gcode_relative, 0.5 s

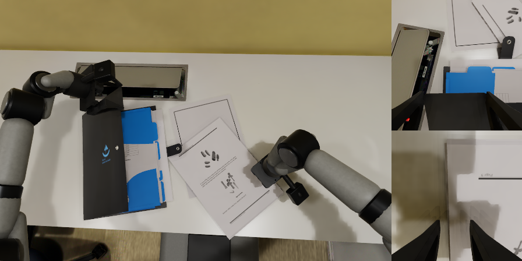R 378 -156 28, -1 1 -100, -65 76 1, 31. L 542 261 172, 12 -62 -77, -98 -19 0, 65. Camera 259 10 801, 29 6 -95, 5 -100 -5

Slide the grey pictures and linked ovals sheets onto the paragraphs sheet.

T1 G91 G1 X-1.2 Y1.1 Z-7.7 A0.0 B0.0 C0.0 S31.8
T2 G91 G1 X0.0 Y0.0 Z0.0 A0.0 B0.0 C0.0 S54.7
